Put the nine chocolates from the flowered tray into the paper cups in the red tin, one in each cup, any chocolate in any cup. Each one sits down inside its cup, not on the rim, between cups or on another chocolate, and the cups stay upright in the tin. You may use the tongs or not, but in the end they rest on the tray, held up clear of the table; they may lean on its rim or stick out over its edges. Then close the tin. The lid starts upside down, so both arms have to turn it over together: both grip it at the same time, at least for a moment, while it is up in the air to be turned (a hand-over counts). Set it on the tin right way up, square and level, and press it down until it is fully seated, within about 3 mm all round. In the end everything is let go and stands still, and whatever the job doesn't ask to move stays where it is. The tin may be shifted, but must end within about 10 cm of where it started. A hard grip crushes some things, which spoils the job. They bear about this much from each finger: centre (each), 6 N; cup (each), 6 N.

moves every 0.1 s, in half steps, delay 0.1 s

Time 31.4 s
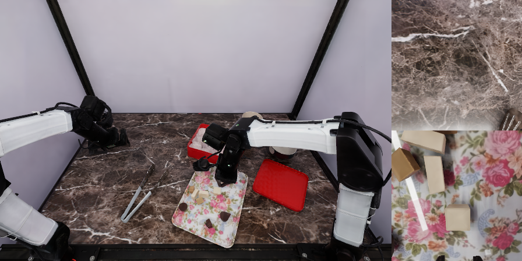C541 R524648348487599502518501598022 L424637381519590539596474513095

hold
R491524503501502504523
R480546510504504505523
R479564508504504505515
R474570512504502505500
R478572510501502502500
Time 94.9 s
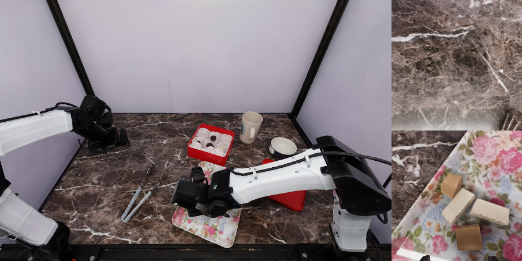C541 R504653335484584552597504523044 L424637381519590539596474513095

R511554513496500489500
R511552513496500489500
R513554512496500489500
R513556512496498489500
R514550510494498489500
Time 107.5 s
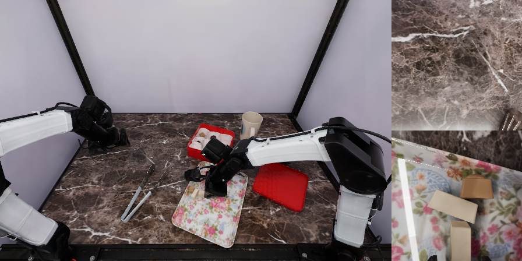C541 R511659345461592504511501599034 L424637381519590539596474513095

R487506505
R491498503
R493496505
R496496501
R496496501
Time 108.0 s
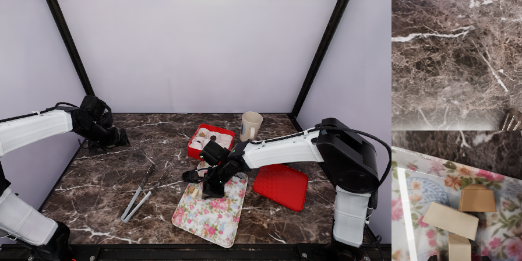C541 R509661345460592504511500599034 L424637381519590539596474513095

hold
hold
R498498501500500500476
R500498500500500500476
R500498500500500500484
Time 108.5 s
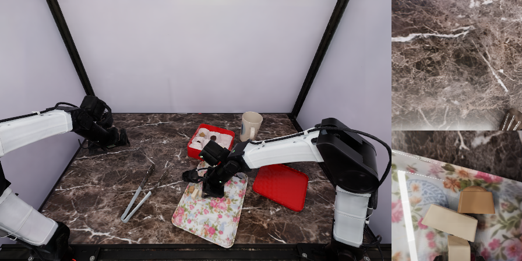C541 R509661345460592505512500599020 L424637381519590539596474513095

R500498500500500500495
R500498500500500500495
R500498500500500500495
R500498500500500500504
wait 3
R514478491495498493500
R527458481491496488500
R515412494495488493500
R499366513501480504500
R492356560506472517500
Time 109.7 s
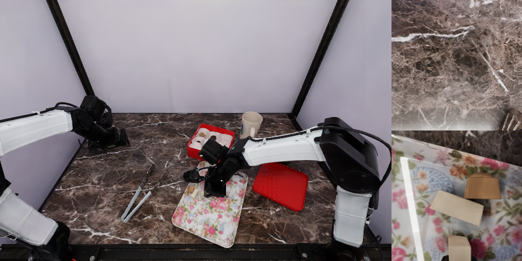C541 R510657344464593502511502599015 L424637381519590539596474513095

R502372591507464525500
R528422622503462520500
R536464632500458517500
R527492631499456513500
R520504625497454516500
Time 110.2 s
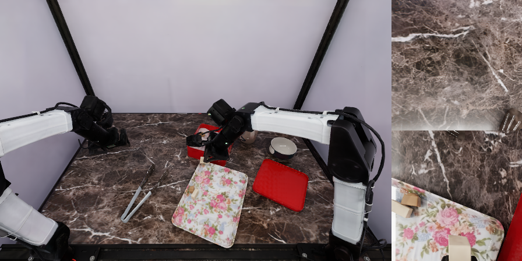C541 R511637369452587504498495600015 L424637381519590539596474513095

R518506613497460516500
R515504603497466516500
R507530570493474509500
R496554542488480502500
R498574505484484497500
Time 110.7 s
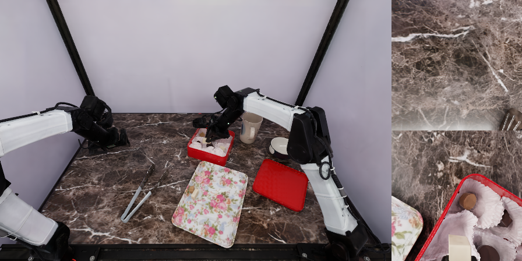C541 R513641397446584500486491599015 L424637381519590539596474513095

R497578486482488498500
R502560476485490499500
R502546476488492502500
R499532481491492503500
R497520486494494507500
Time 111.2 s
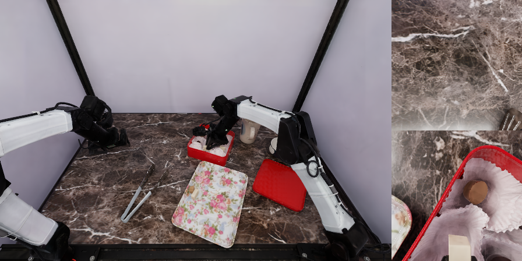C541 R514654397451587493482498598015 L424637381519590539596474513095

R493506492495494508500
R493504492495494508500
R493498492495494508500
R493498492496494508500
R495500493496494506500
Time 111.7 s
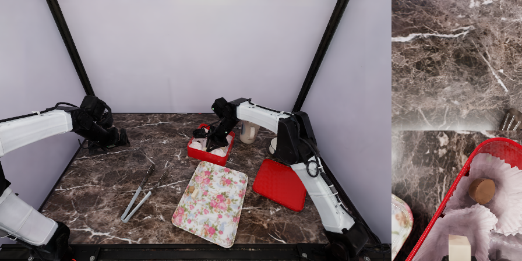C541 R514655396450586491482499598015 L424637381519590539596474513095

R497502497498496505500
hold
hold
hold
hold
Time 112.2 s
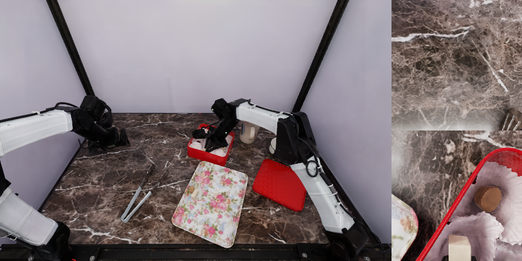C541 R513656395448585488479500598015 L424637381519590539596474513095

hold
R503498501499502498514
R503498501499502498506
hold
hold
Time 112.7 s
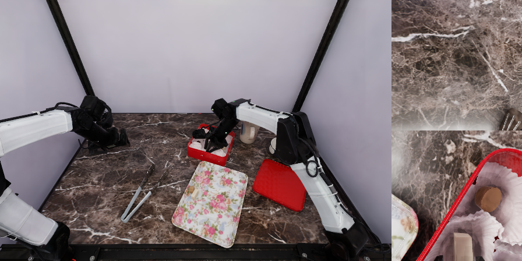C541 R513655395448585488479500598023 L424637381519590539596474513095

hold
hold
hold
R502474499500504500500
R502446499503508501500
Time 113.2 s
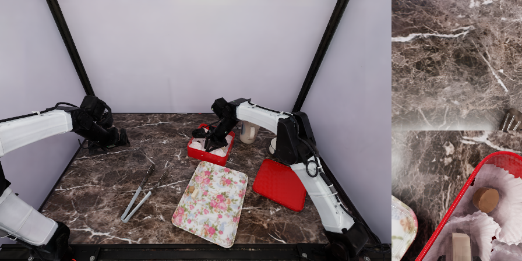C541 R513655395448585489479500598021 L424637381519590539596474513095

R503426486496526495500
R507412472492542490500
R505410456482570479500
R498420437474590469500
R488450415464604460500
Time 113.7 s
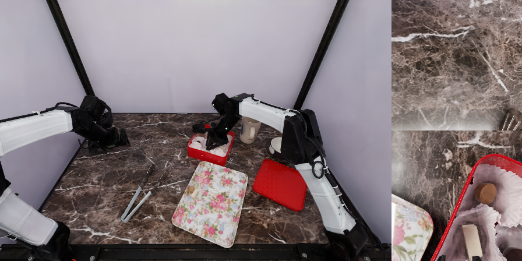C541 R513646392451587493499508600021 L424637381519590539596474513095

R492484398455616453500
R490502404453626453500
R487502418461632457500
R491498422475638462500
R492496420487644464500
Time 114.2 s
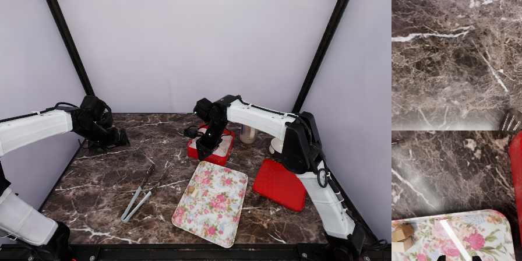C541 R506645373471595494560523576021 L424637381519590539596474513095

R498500407496642467500
R502494397505640468500
R500486406514628474500
R497482418519618476500
R501484440518600480500
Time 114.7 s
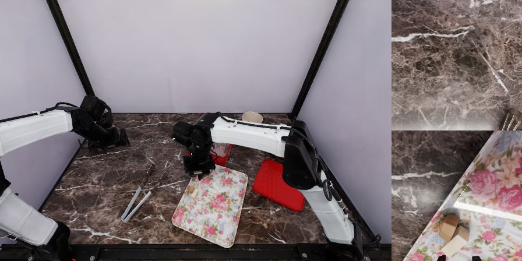C541 R501648351491600502598509515021 L424637381519590539596474513095

R502486454519586482500
R500490477517564487500
R501502487514548486500
R511508496512530487500
R517504505510518488500
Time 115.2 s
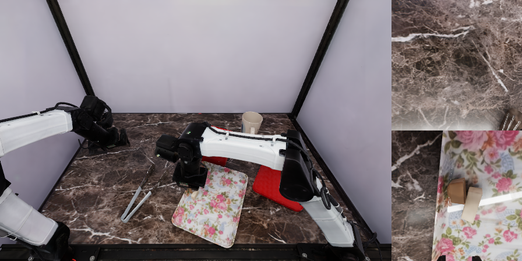C541 R497646340498600508597503476021 L424637381519590539596474513095

R518500508511510490500
R517498511512506491500
R512498510510504492500
R512500510510502492500
R512500508509502495500
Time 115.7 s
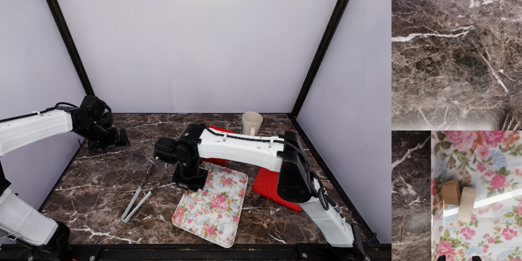C541 R498647340501600509595502470021 L424637381519590539596474513095

R508500505507500495500
R505500502
R504502499
R504502499
R503502497
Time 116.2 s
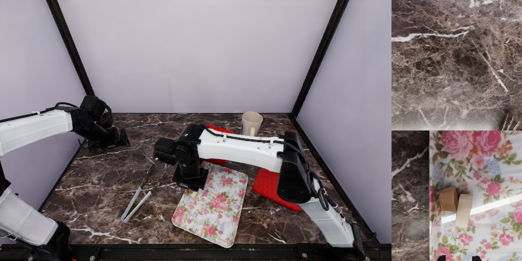C541 R499646342503599513595501470021 L424637381519590539596474513095

R503502497
hold
hold
hold
hold
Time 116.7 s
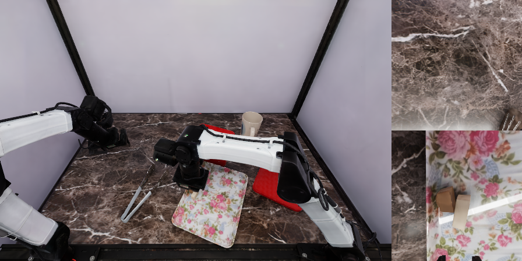C541 R499647341504599513595500470021 L424637381519590539596474513095

hold
R497502499501500502511
R498508501499498503511
R498514501499498503508
R492512503
R488510507500496506500
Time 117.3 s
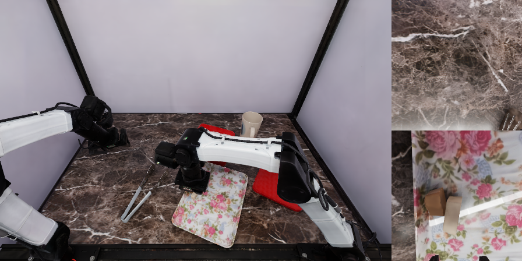C541 R501650340508599512595496470031 L424637381519590539596474513095

R486508507501496508500
R486510507501494508500
R488512507501494508500
R486510509501494508500
R485508510502496510500
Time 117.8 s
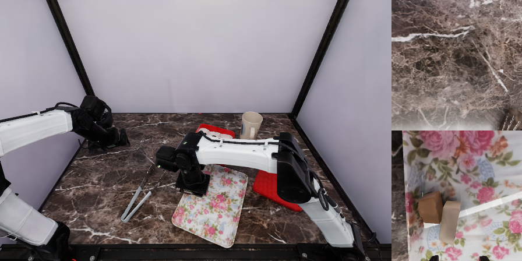C541 R502654340509599511596495471031 L424637381519590539596474513095

R485506510502496510500
R487508511501496508500
R487506511501496508500
R485506512502498510500
R487510511501498508500
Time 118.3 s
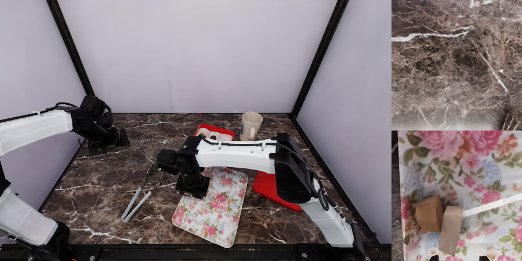C541 R501657340508599512596496472031 L424637381519590539596474513095

R488510513501498508500
R486510514501498508500
R488514513501498508500
R490516512500496506500
R489512510500496506500
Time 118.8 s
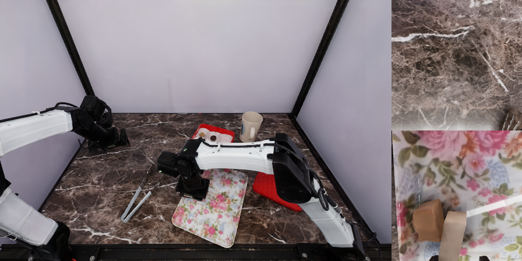C541 R501660340507599512596497472031 L424637381519590539596474513095

R487506511500498506500
R489502510500498506500
R491502510
R491502510
R491502510
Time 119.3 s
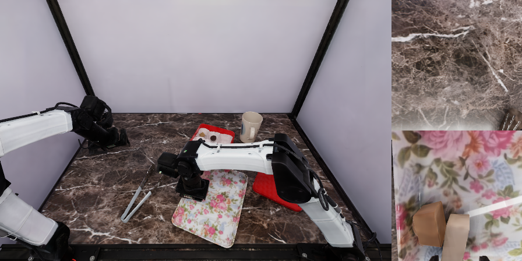C541 R501660341506599512596497472031 L424637381519590539596474513095

R493502509
R494502507
R497502503
hold
hold
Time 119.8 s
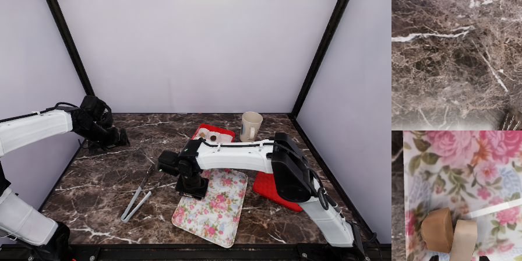C541 R500661342504599513596499473031 L424637381519590539596474513095

hold
hold
R502502499500500500478
R502502499500500500478
R502502499500500500486
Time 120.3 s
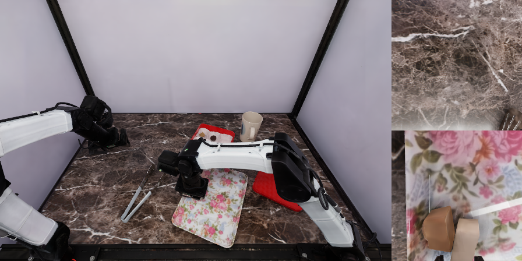C541 R499661342504599512596500473019 L424637381519590539596474513095

R502500499500500500495
R502500499500500500495
R502500499500500500495
R502500499500500500504
hold
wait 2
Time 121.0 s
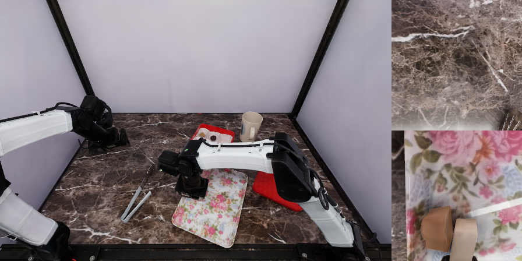C541 R499661342503599512596500473015 L424637381519590539596474513095

R517474494497498492500
R531448486494498485500
R522406507497496492500
R506368528503494503500
R513372570508498510500
R539394599510502511500
